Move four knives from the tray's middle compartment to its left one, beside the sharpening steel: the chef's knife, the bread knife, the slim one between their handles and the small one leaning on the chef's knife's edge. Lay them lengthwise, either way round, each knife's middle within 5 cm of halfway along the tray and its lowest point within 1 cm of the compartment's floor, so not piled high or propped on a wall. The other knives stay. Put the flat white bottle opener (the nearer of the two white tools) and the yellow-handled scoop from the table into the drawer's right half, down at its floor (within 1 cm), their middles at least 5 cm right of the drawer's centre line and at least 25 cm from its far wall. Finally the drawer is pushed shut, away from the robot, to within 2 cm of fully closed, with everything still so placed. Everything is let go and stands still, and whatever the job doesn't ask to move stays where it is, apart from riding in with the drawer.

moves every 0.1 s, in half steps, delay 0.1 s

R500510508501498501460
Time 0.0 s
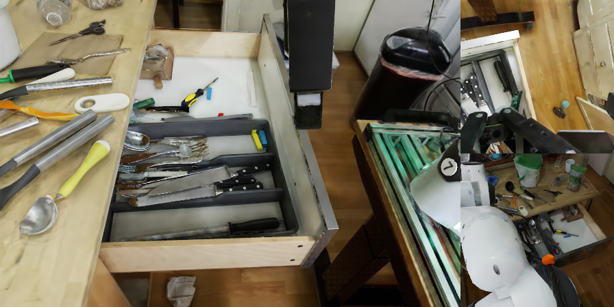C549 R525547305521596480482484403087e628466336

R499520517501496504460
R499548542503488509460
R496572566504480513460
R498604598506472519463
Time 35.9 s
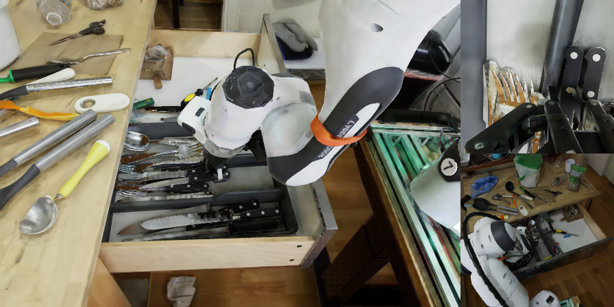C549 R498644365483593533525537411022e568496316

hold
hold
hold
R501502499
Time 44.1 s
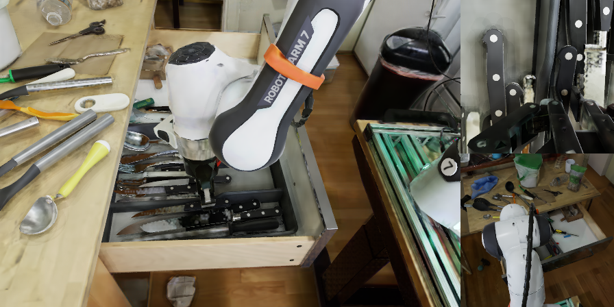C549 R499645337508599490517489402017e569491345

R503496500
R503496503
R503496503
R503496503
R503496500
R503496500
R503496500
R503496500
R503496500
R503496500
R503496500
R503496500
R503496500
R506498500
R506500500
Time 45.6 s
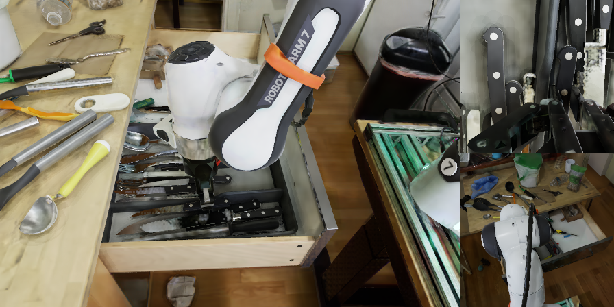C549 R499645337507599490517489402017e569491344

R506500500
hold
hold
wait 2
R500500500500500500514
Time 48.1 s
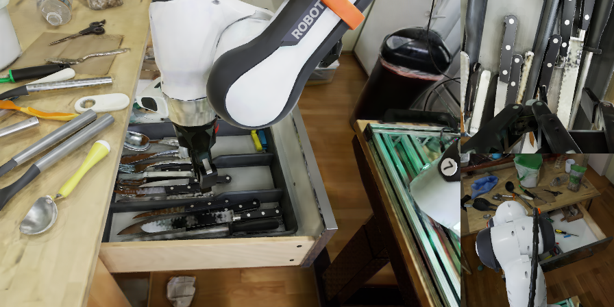C549 R495613336507600494546492411042e585478342

R426324468501430507500
R391354462501430507500
R361384457500430506500
R329434452501430504500
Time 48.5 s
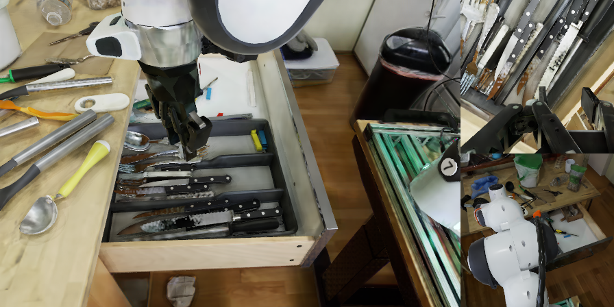C549 R485589332503600498570497429042e590476340

R307474445500430503500
R307518445499436501500
R314544447497442500500
R350550460496456498500
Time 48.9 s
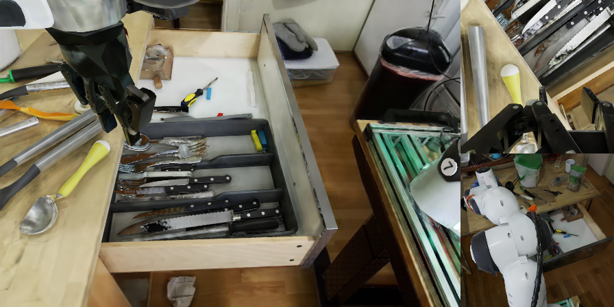C549 R463583326500600502589500455042e578483340

R382544468496466498500
R420530476497480500500
R447516481497488500500
R465508483497492500500
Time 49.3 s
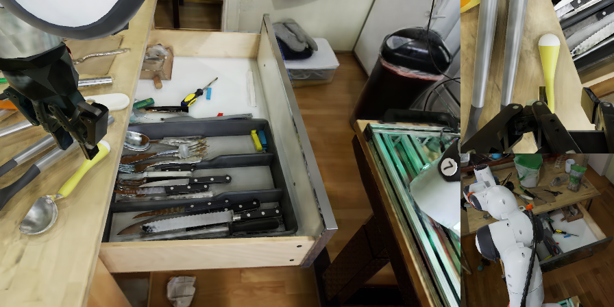C549 R451588324501600502594500466042e567493340

R475504482497492500500
R479506484497494500500
R481510482497494500500
R481512485
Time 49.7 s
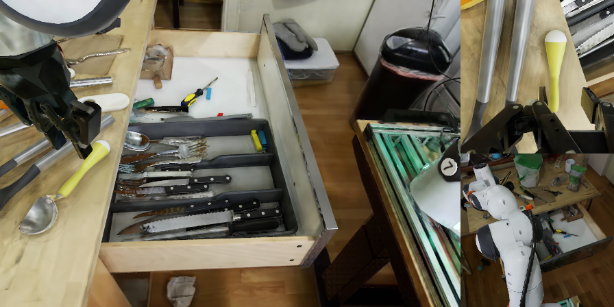C549 R450587323501600501595500468042e565495339

R485510490
R490506495
R496500498
R500496500
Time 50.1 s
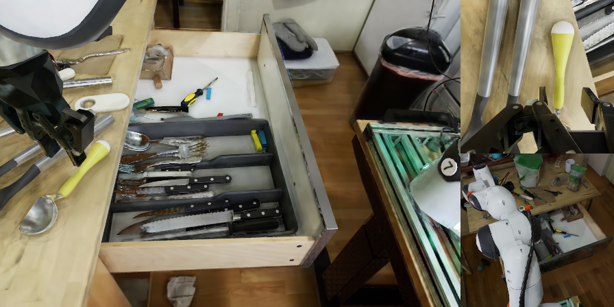C549 R447589322501600500595499469042e563497339

R503494500
R506496500
R506498500
R506498500
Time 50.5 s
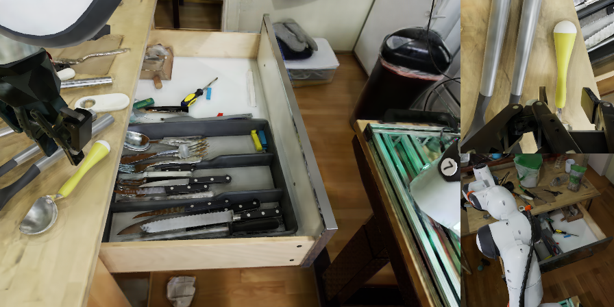C549 R447589322501600500595499469042e563497339

R506498500
R506498500
R506498500
R506498500
R506498500
R506498500
R506498500
R506498500
R504498502
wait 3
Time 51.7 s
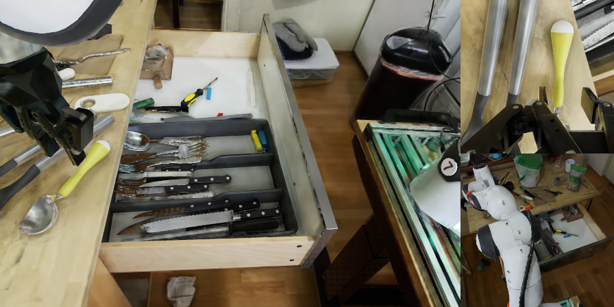C549 R448588322501600500595499469042e564497339

hold
hold
hold
hold
hold
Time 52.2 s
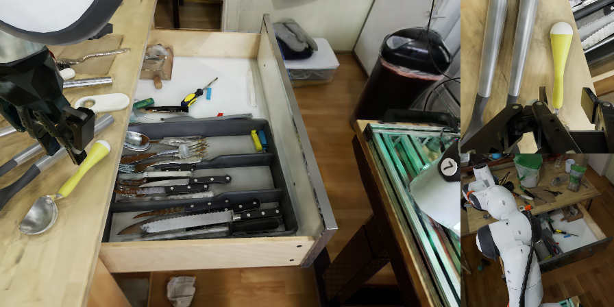C549 R448589322501600500595499469042e564497339

hold
R499510496
R499518496
R499536493
R498552489
R495560491
R492562491
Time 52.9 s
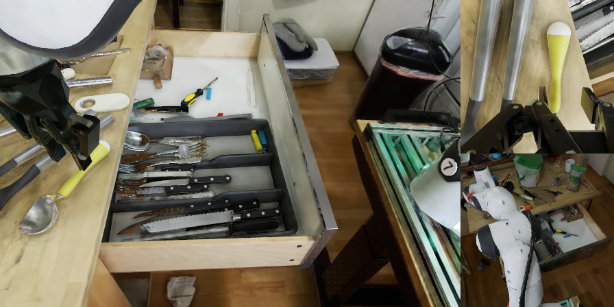C549 R450594321502600500595498469042e563497339

R489556494
R486548494
R485532495
R485520495
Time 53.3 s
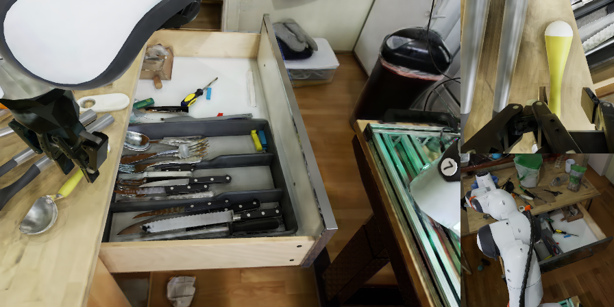C549 R450599321502600500595498469042e563498339

R483514497
R485510495
R485510495
R485510495
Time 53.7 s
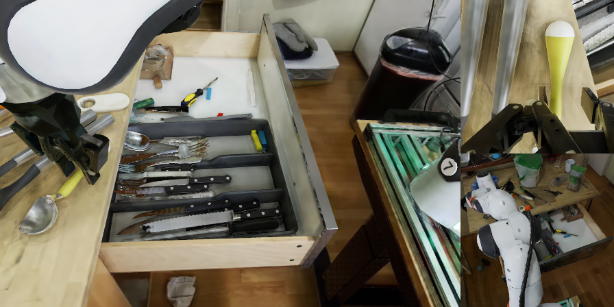C549 R450599321502600500595498469042e562499339

R485512495
R489510497
R490506498
R490502501
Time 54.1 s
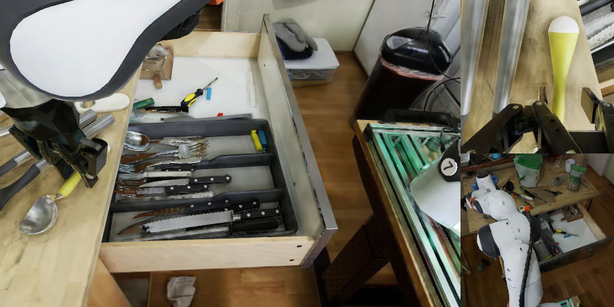C549 R449601320501600499595499470042e562499339

R491498503
R494496503
hold
hold
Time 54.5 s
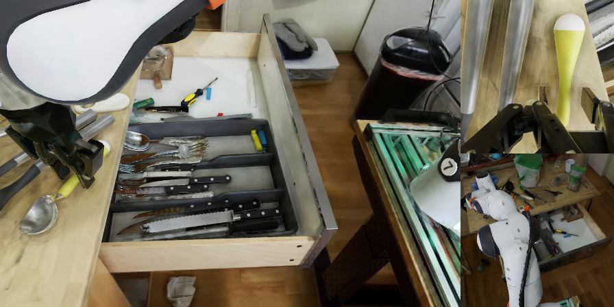C549 R448601321500600500595500469042e561500339

R504500502
R506500500
R506500500
R506500500
R506500500
R504500502
hold
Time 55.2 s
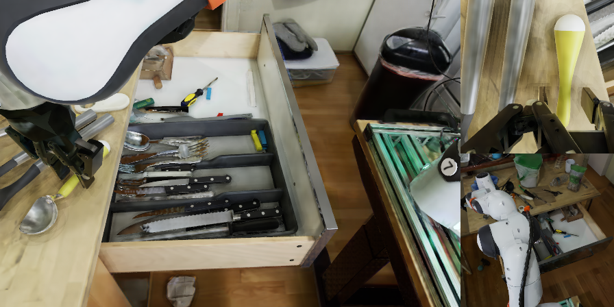C549 R448601321501600500595500469042e561500339

hold
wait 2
R500498500500500500460
R500498500500500500460
R500498500500500500460
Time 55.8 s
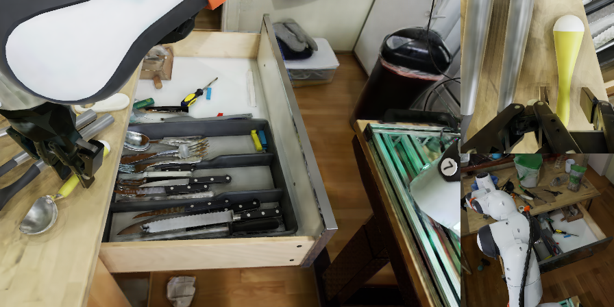C549 R448601321501600500595499469031e561500339

R500498500500500500470
R500498500500500500479
R500498500500500500487
R500498500500500500487
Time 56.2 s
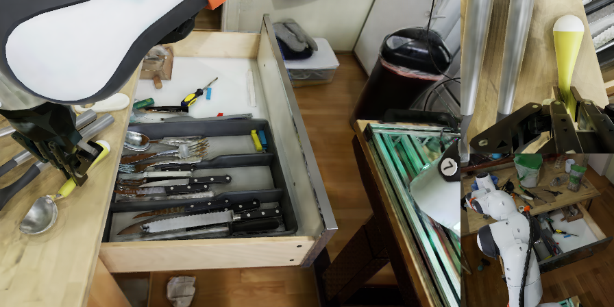C549 R448601321501600500595499469013e561500339

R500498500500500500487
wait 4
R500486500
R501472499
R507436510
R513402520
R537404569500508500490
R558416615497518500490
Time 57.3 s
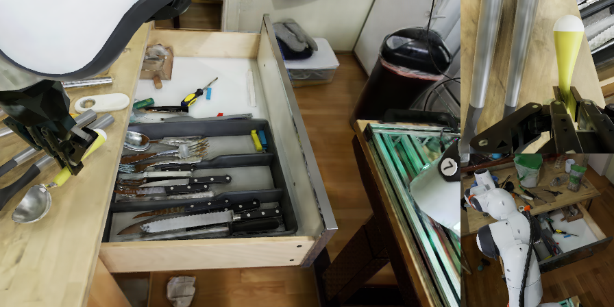C549 R448589326500600502594500466012e565496341

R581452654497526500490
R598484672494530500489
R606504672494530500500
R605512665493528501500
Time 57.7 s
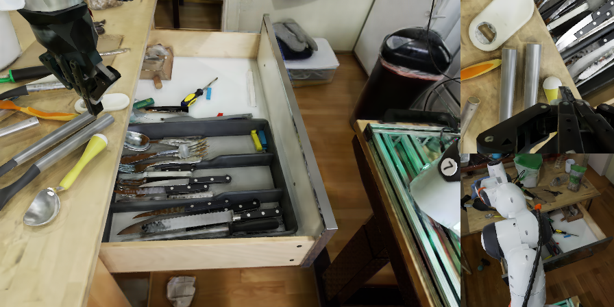C549 R459584354502600503587499451000e572489346

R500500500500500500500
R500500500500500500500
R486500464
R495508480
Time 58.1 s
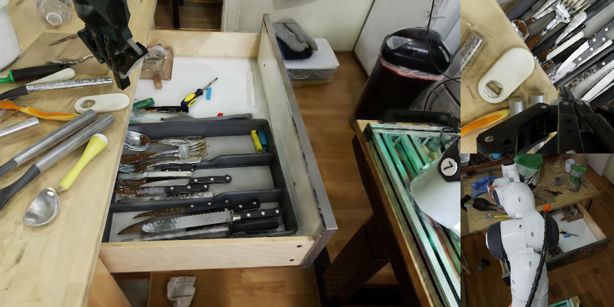C549 R461583357502600503586500449000e575486348

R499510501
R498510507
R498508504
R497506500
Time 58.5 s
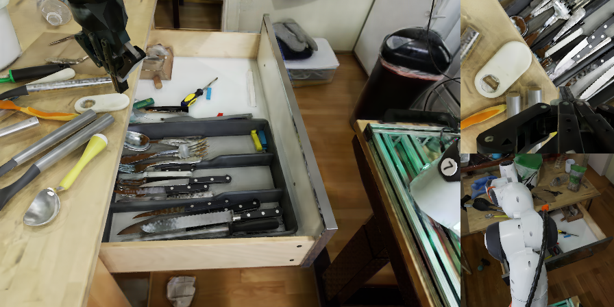C549 R461584358503600503586499449000e575486348

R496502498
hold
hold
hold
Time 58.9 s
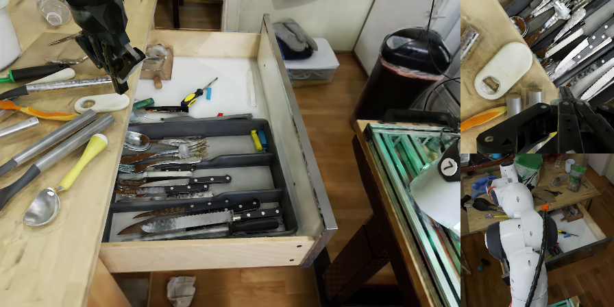C549 R460585358503600503586499449000e574487348

hold
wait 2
R498502486500496500536
R492504474499494501536
R479508443497486500534
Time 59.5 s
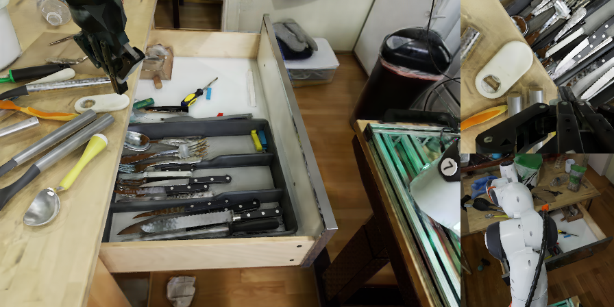C549 R460585357503600503586499449011e574487348

R466512417499478501525
R453516388497470503516
R445520371499466501508
R443520372499464501500
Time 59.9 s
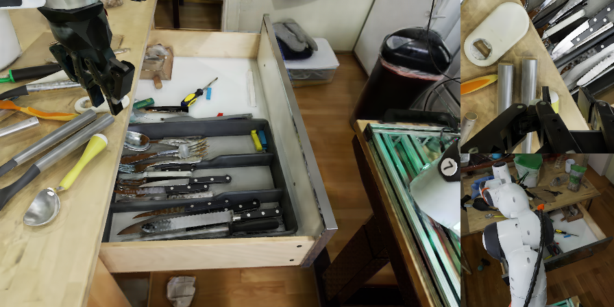C549 R455586342501600501591499459036e571490345

R444518382499466501500
R453514415497474500500
R462510445500480500500
R475506477500486500500
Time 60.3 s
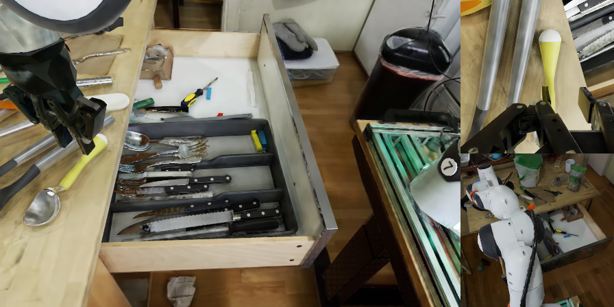C549 R449589324501600500596499472036e565495341

R483502494500492500500
R490498501500494500500
R496496501
R497496500
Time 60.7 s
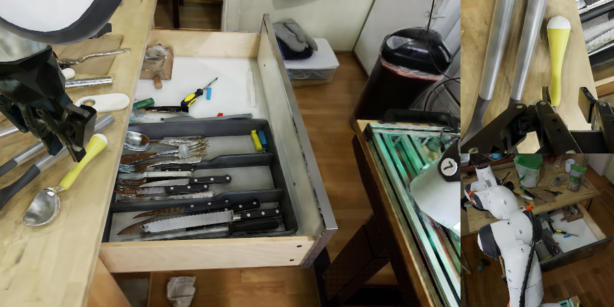C549 R447589324501600499596499474036e563497340

hold
hold
hold
hold
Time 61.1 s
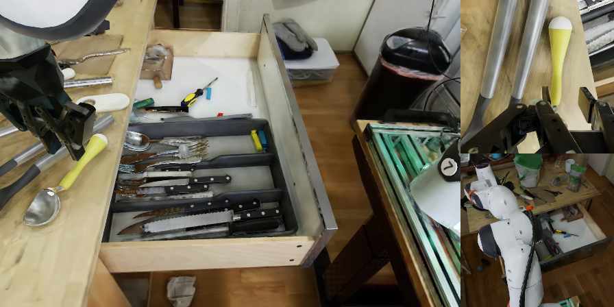C549 R447589324501600499597499475036e563498340

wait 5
R500508500
R500518500
R500536500500502500500
R500552500500504500500
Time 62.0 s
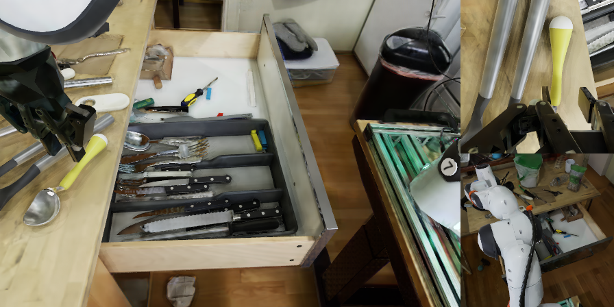C549 R447590324502600499597498476036e562499340

R497558500
R496558501
R496548501501504504500
R497538503501504504500
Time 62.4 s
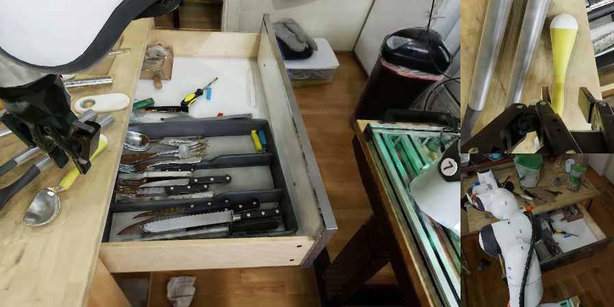C549 R447599324503600499597497476036e560501340

R499522501503504506500
R500512503503506506500
R500504503501506504500
R501502504501506504500
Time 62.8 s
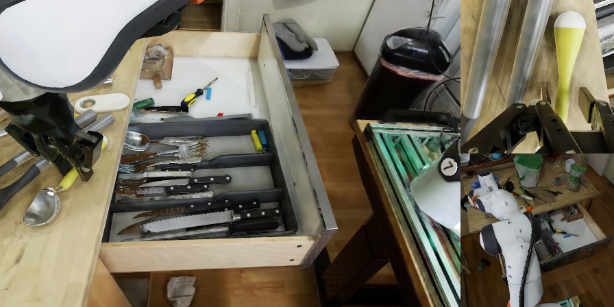C549 R447601323503600499597497476036e560502340

R501502504501506504500
R501502504501506504500
R504502504501506504500
R506500503
